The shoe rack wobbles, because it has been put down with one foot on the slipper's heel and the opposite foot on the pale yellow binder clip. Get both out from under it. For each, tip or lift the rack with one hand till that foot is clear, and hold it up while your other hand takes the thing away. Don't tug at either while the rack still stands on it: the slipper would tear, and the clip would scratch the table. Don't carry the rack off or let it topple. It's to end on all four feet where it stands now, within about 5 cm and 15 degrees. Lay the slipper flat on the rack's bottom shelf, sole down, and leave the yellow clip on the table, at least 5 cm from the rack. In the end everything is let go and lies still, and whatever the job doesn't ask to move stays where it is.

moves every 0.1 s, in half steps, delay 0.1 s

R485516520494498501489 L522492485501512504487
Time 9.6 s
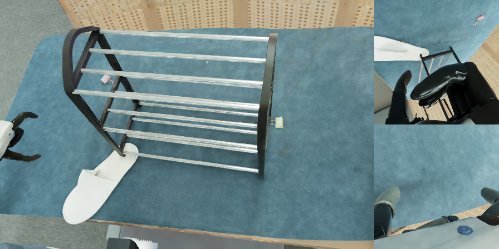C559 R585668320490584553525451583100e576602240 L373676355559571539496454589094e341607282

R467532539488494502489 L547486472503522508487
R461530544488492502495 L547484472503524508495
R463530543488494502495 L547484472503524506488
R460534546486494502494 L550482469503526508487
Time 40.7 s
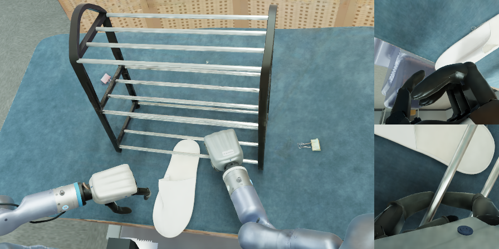C559 R489713349469594511474480595000e556646272 L438705318536589471583483553044e351618302

L502486530511506480505
L505488524512504482506
L505494520508504485506
L504496516507504489505
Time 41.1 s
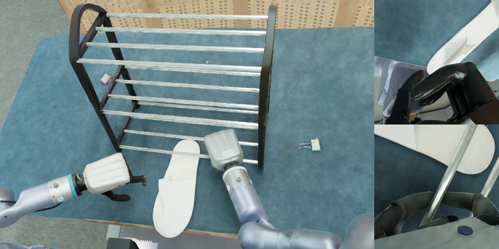C559 R489713349469594511474480595000e556646272 L438703325548585477581468549047e353621303

L504496514507502491500
L504494512505502489500
L503496508503502494500
L503498508505502493505
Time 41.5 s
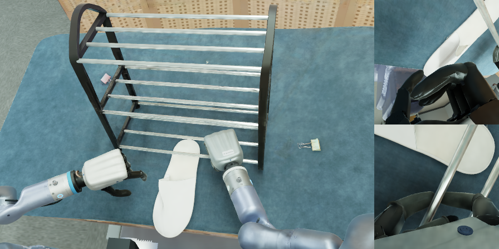C559 R489713349469594511474480595000e556646272 L438702328552583480580461547048e355625304

L504496512505502491505
L504496512503502494500
L504496503
L504498499
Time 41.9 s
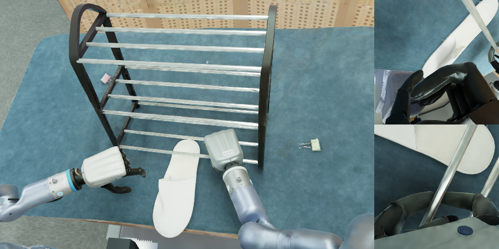C559 R489713349469594511474480595000e556646272 L437702330555581481578457545050e356627304

L504498497
L504498497
L504498499
L504498499
hold
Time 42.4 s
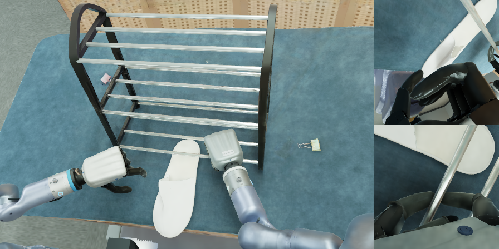C559 R489713349469594511474480595000e556646272 L438702330555581481578457545050e357627305

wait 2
L518506500502514502500
L534512501503530506500
L543514502505538507500
L541514503505538507500
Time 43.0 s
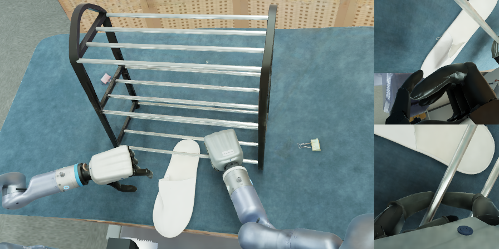C559 R489713349469594511474480595000e556646272 L442703330551582475584458533050e362628310

L542514500505536505500
L542516500505536505500
L536520499505530505500
L526522499504522503500
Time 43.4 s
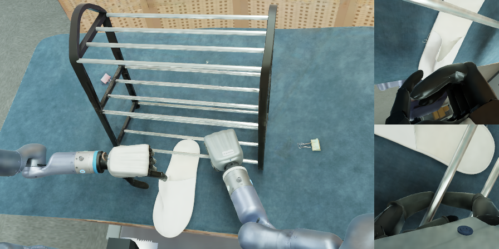C559 R489713349469594511474480595000e556646272 L451706331540585466592461510050e374630318

L516518498502516502500
L512516498500510502500
L508516499500506502500
L506516497500506500500
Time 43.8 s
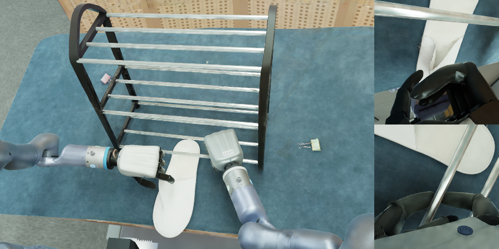C559 R489713349469594511474480595000e556646272 L454709331535586463593462501050e382635320

L506516499
L506512497500504500500
L504510497500504500500
L502512500500504500500
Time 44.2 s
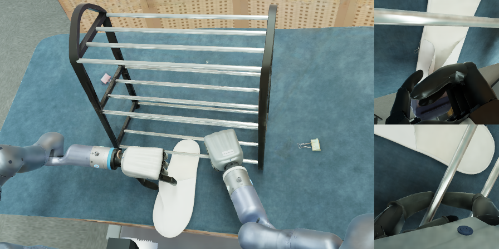C559 R489713349469594511474480595000e556646272 L455712331534586462593462498050e386639318

L502510500
L502504498
hold
hold
